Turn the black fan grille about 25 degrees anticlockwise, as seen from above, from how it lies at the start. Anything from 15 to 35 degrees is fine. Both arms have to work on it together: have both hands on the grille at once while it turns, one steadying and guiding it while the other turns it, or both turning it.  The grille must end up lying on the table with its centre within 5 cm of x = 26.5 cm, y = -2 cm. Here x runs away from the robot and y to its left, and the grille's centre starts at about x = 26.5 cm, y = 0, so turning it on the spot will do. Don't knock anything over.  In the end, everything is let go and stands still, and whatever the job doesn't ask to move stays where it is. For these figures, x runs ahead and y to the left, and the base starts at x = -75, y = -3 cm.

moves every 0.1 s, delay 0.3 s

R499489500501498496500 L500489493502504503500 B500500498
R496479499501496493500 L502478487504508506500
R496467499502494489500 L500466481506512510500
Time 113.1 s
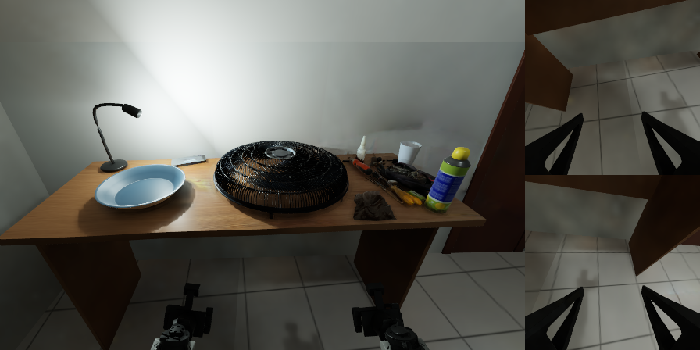C530 R585688363507560580599487500089e579659211 L444690363493562578599514498089e449658210 E500529

R494463500502493488500 L498463479507514512500
R491462501502492487500 L498459481508515513500
R489461502503492487500 L498457484508515513500
R487461502503492487500 L500456489507515512500
R486462501503493487500 L502455492507515512500
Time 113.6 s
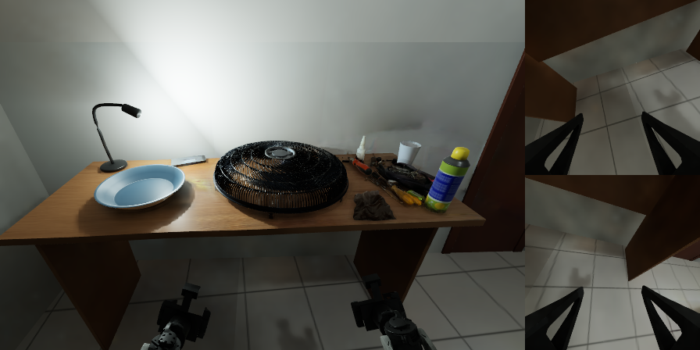C530 R582673363509557582595471510089e587658212 L444673356500552585594529483089e435655203 E500529

R484463502503493487500 L502454497508515513500
R483464503503493487500 L502454500508515513500
R481464504503493487500e517493519 L503455504507515512500
R481464505503493487500e490502514 L503454507507515512500
R479464505503493488500 L503453512508515512500
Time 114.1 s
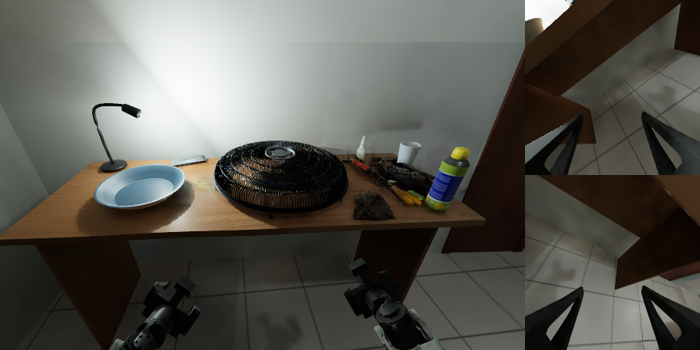C530 R574655364510551585584450520089e597655217 L445650353512541590579551466089e413647201 E500529

R472467504503493489500 L503451516509515513500
R468468504503492490500 L503454520509514513500
R470467505503492489500e486501519 L504456523509514512500
R477466507503494488500e489499521 L506459526508515512500
R474466507504494489500 L505462529508514512500
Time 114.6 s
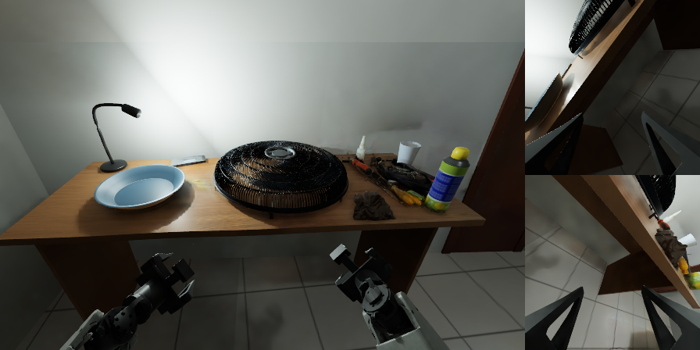C530 R562639366508546588567432529089e595655226 L447628359528533590557569457089e395636211 E500529

R467467507503492489500 L504466531508513512500
R483479505502495493500e493498515 L502476523505508508500
R490478507503497493500e492498514 L503480522504508507500
R492490503501498495500 L504488516503507506500
R476489502501495495500 L505488522504508507500
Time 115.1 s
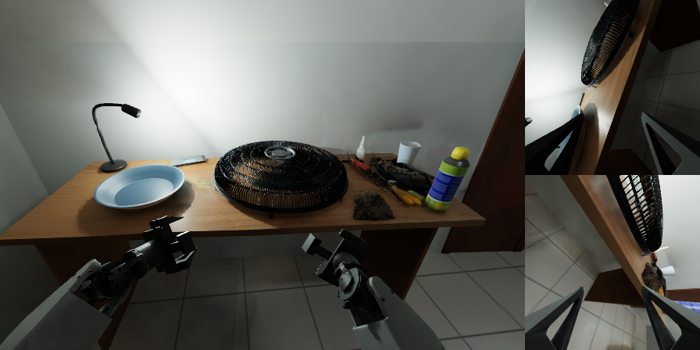C530 R551623370506541591548419533089e594653237 L450611371542528586534583456089e386626228 E500529

R480482506502495492500e485499514 L505482527506509508500
R489484506502497494500e475503506 L504487521504507506500
R488489504501498498500 L501485517504504504500
R479491503500496495500 L505489522505507506500
R475485506502494491500e480499513 L510495529504510508500
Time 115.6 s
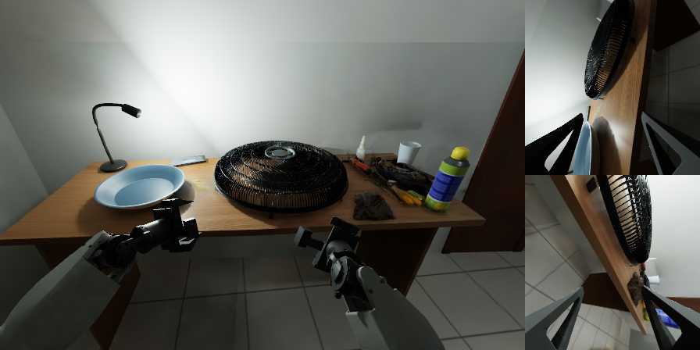C530 R546614373506536593536412532089e591652243 L454605381551528581519589458089e385622240 E500529

R488484508503496494500e471503504 L505492524504506505500
R491490505501499498500 L504486518504505503500
R479495505499496495500 L509492522505508506500
R473489510501494491500e480496514 L510501532505510509500
R482482512503495492500e477497513 L508496531504509507500
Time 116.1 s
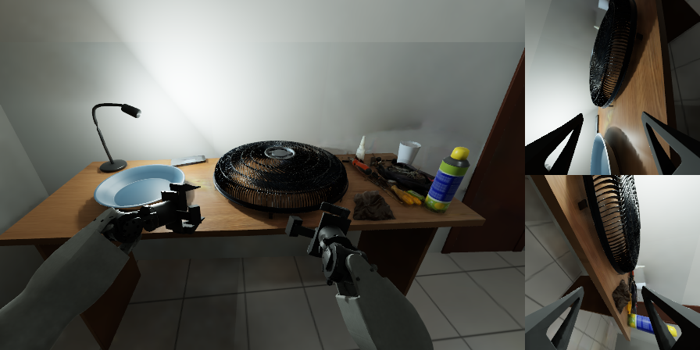C530 R540608375504534594528409532089e582652248 L457600390558526577507593464089e388619253 E500529

R482486512502496495500 L509493528505508506500
R479493512501495494500 L509497525505508506500
R483495513501496494500 L508501523504507506500
R489494511501498495500e492495511 L508502519502505505500
R492496507501499497500e492498506 L507501512502504503500
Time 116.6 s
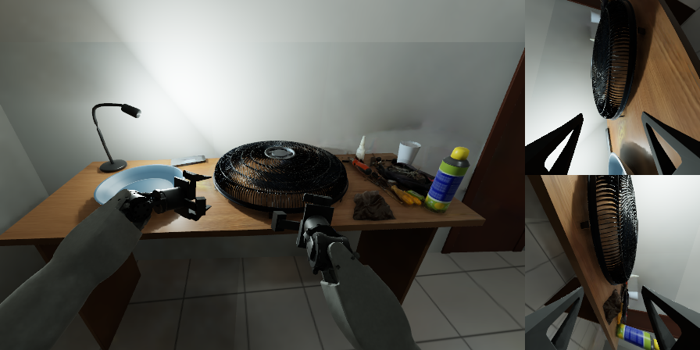C530 R529603380500532595511406532089e576650254 L460600403565528570489595472089e394617264 E500529

R492501506500498498500 L505500510502503502500
R494502506500498497500 L504503509501503502500
R496503507500498497500 L503504509501503503500
R495502506 L505503507501503503500
R495503506500499498500 L505502507501503502500
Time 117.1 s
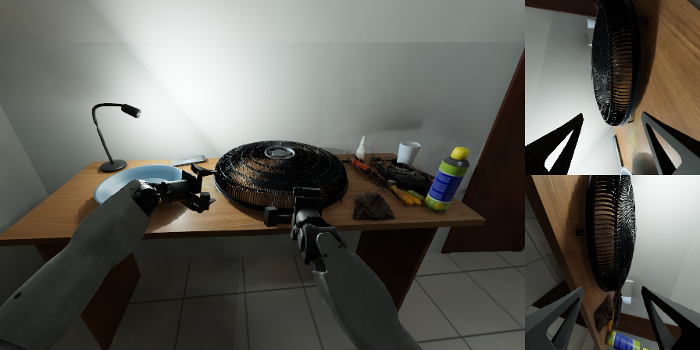C530 R527601384500531595504405531089e575648259 L463601410568529567483596476089e398615272 E500529

R495504506500499498500 L504503507501503502500
R495503505501498498500 L503503507501502502500
R497502503 L503502504
R497503501 L503502501
R498503500 L502502500
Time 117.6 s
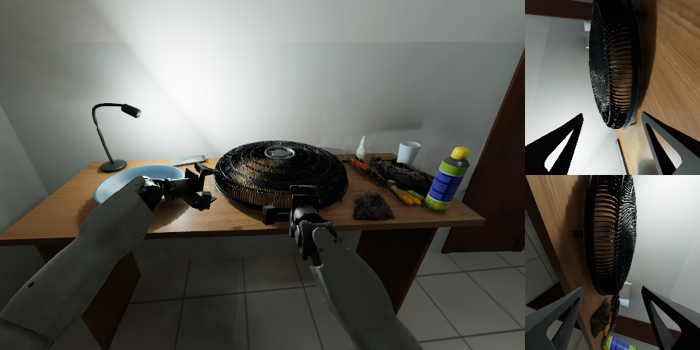C530 R526601387499530595501405530089e575647261 L464602413570530565479595479089e400614275 E500529

R498503500 L502503500
R498503500 L502503500
R498503499 L502503500
R498503499 L501502500
R499502500
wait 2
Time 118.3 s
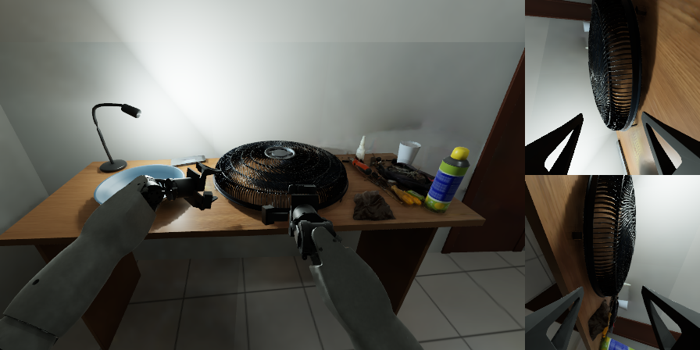C530 R525601388498530595500405530089e575647261 L465602413570530564478595479089e401614276 E500529

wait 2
R495509505 L501509503
R490517510 L502518506
R487524515 L506523510
R486522517 L510521512
R490515520 L514515514
R494509520 L515505514
R495503517 L512500511
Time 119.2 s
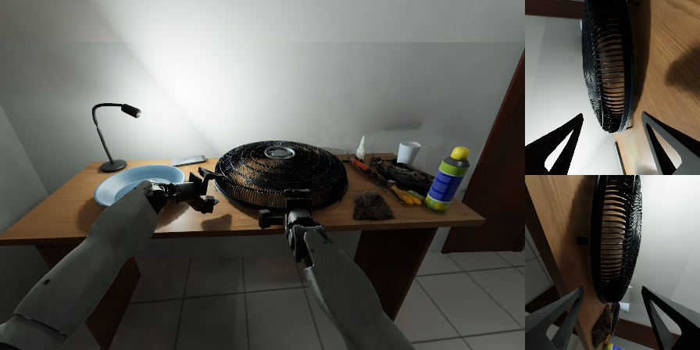C530 R522610393498530595499405530089e573646261 L466610417570531565477595479089e404615278 E500529

R496500514 L509498509
R497499512 L507500507
R499498511 L506501507
R499498510 L506500506
R499498507 L505499503
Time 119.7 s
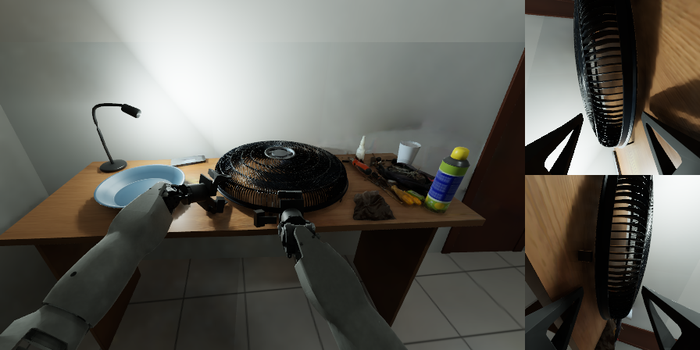C530 R519614401498530595499405530089e569645264 L471612422570531564478595479089e410615282 E500529

R499498506 L505499503
R499498507e502495508 L504500504
R499498508e502494509 L505500505
R502497508 L505499503e500495504
R502498504 L503499501e498496503
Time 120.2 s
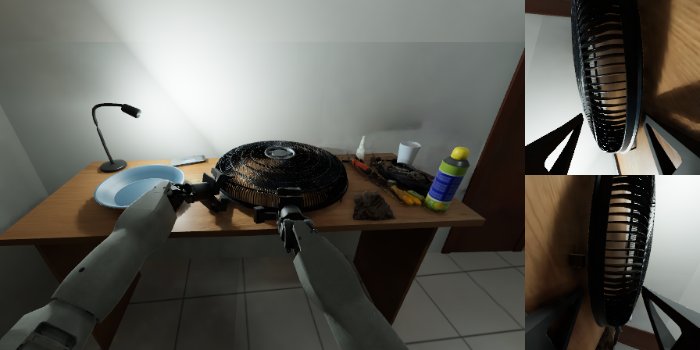C530 R519614404498531595500405531089e568644267 L473613424570531565478595479089e412615284 E500529

R502499501 L499498501
R501499500 L495497502
L496498501
L497499501
L498500500
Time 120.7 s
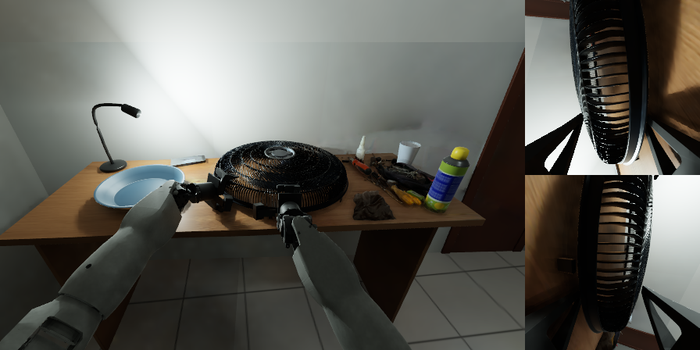C530 R519613406498530595500405530089e568642269 L477613425571530564478595479089e413614285 E500529

hold
hold
hold
hold
R500501500499500499495 L499501500500500500495
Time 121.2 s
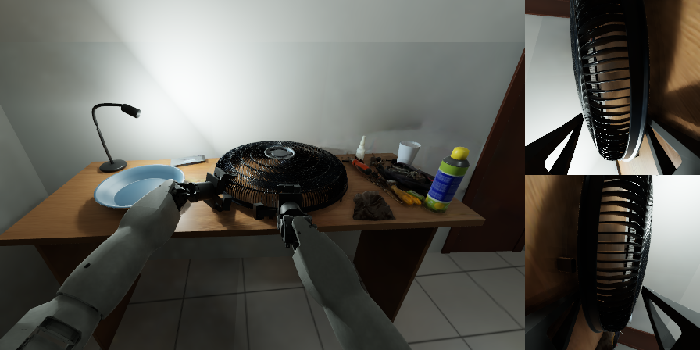C530 R519613406498530595500405530089e568642269 L476613425570530564478595479089e413614285 E500529

R500502500499500499495 L499501500500500501495
R500501500500500500490 L500501500500500501490
R500501500500500500490 L500502499500501500490
R500502499500500500490 L500503499500500500490
R499503499500500500490 L500503499500500500490
R506503499500497500490 L505502495500497500490
R513502499499494500490 L510501490500494500490
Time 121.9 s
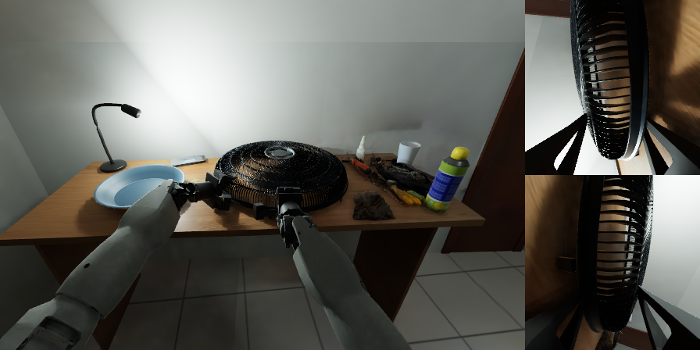C530 R519613406498530595500405530073e570642268 L475613425571530564478595479073e413614285 E500529

R525505499498488499490 L520502481500490501490
R533507500499486498490 L527504475499488501490
R538510502498485497490 L532506473499487501490
R538512503498486497490 L532508474499488502490
R525512502497492497495 L521508483498493502495
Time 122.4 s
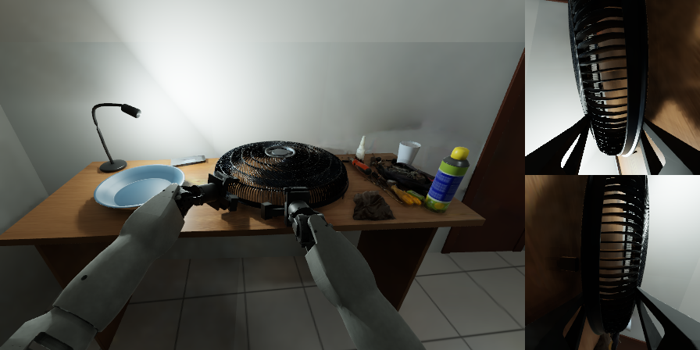C530 R526610406483528595498404528065e577643267 L480611420560528575483596477066e412619281 E500529

R522512503497493497495 L520508485498494502495
R519513504497492497495 L518508487498493502495
R521513505497491497505 L520509486498492502505
R520512505498495497500 L517509489498496501500
R516511504497497497500 L514508491498497501500
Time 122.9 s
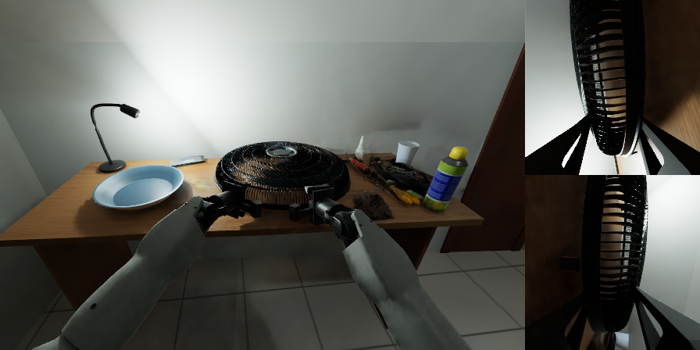C530 R537610407466527590493404526063e590641266 L489610413545528585487596475064e415625275 E500529

R512511503497497497500e514495502 L512508492498497501500
R512511503497497497500e514494502 L512508492497497501500
R514511504498497497500 L511508493497498501500
R511510503498498497500 L509508494498499501500
R509511503498499497500 L508508494498499501500
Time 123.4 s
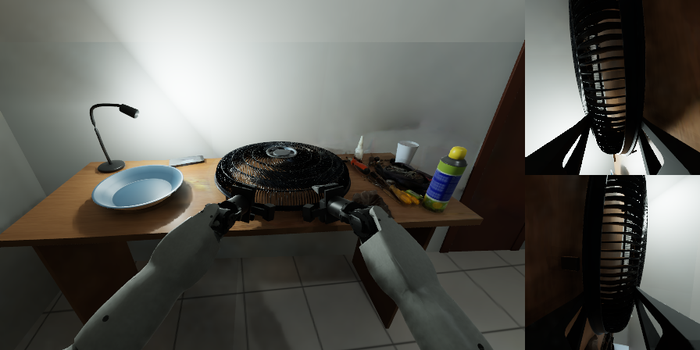C530 R543610409458527587490404526063e596639267 L495611410538528588489596474064e418628274 E500529

R508510502497499497500 L509507494498499501500
R507509502497499497514 L508506495498499501514
R506508502498500497514 L505505496498500501513
R503503502499501498520 L504502498499501500519
R500498501500500499512 L503497500500501500512
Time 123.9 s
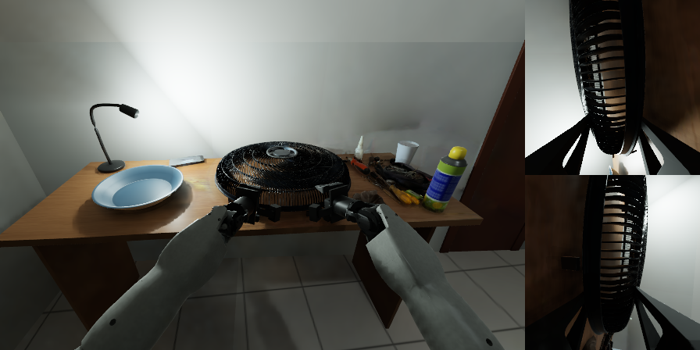C530 R545612409455529585488404527068e599638267 L497612408534530589489596472068e420629274 E500529

R499498501500500500507 L502497500500500500507
L503498500
L503500500
L503499499
L502499499
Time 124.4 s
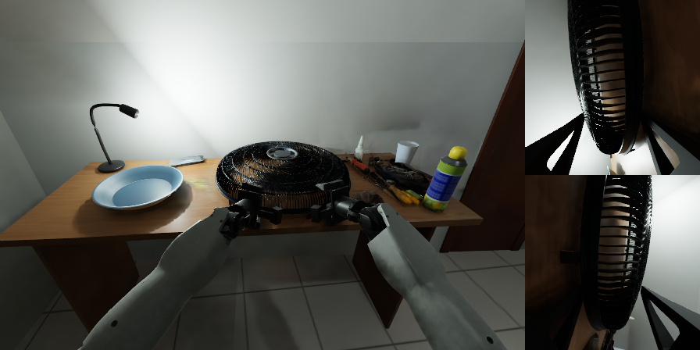C530 R547612410456531585487405528087e600638268 L498613408535531589489595471086e420630274 E500529

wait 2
R505499489 L497499489
R511497479 L492497478
R515495471 L489492470
R519494473 L484496472
R516492477 L486495476
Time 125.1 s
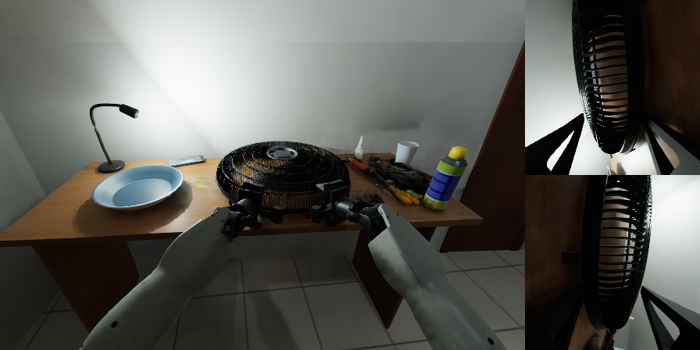C530 R547612407456530584486405527087e601638266 L499610404536529589490596473086e419630272 E500529

R507497486 L493497486
R508489483 L493488483
R512478476 L489478475
R510482482 L493481480
R506493494 L493493494
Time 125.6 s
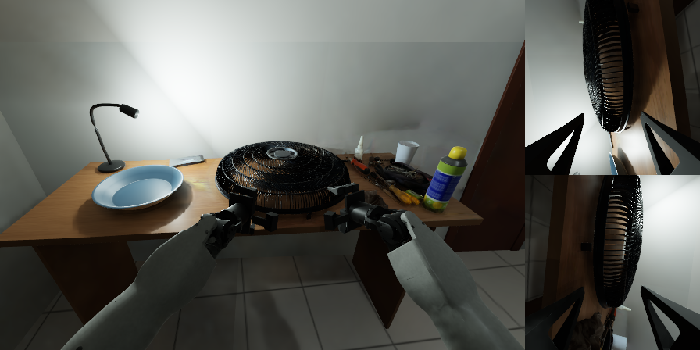C530 R553608397456532584486405528087e607640259 L493607394535531588489595471086e411630266 E500529

R502502500 L496505502
R499504499 L501505500
R500502499
hold
hold
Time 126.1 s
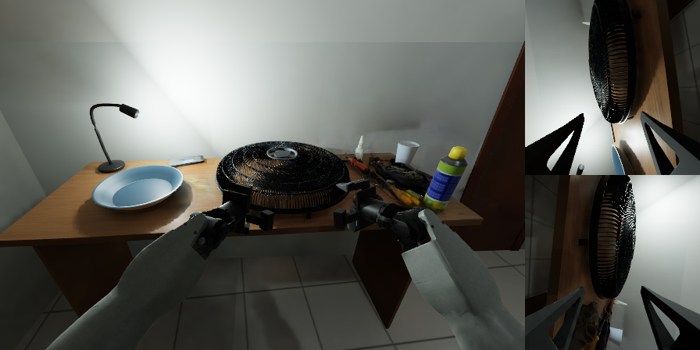C530 R556602392457530585486405527087e610640257 L491602389535530589489595472086e407629264 E500529

hold
hold
hold
hold
hold
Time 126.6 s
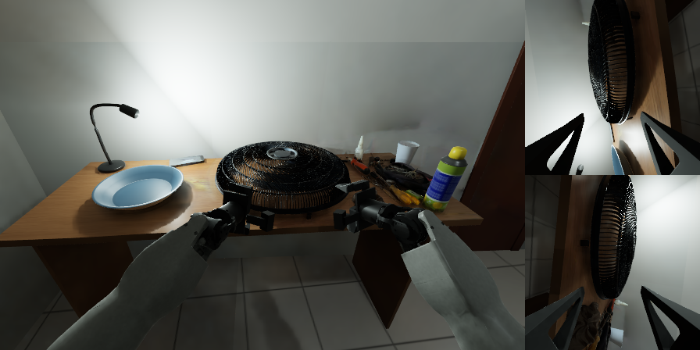C530 R556602392457531585486405527087e610640256 L491602389535530589489595472086e407629264 E500529

hold
hold
hold
hold
hold
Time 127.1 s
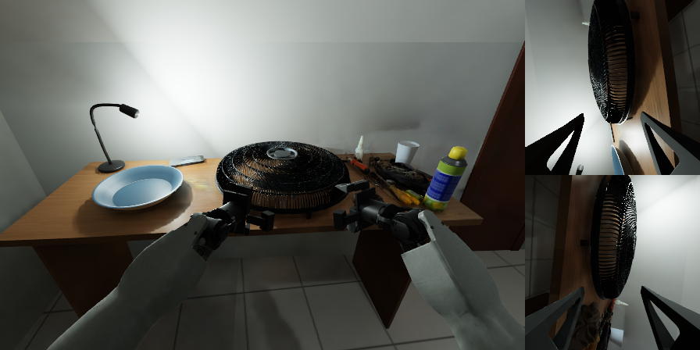C530 R556602392457531585486405527087e610640256 L491602389535530589489595472086e407629264 E500529

hold
hold
hold
hold
hold
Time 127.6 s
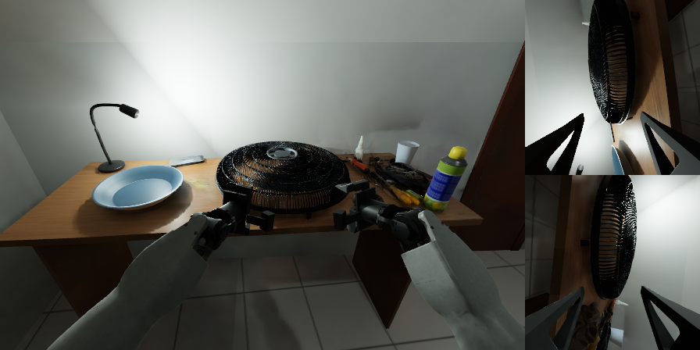C530 R556602392457531585486405527087e610640256 L491602389535530589489595472086e407629264 E500529

done
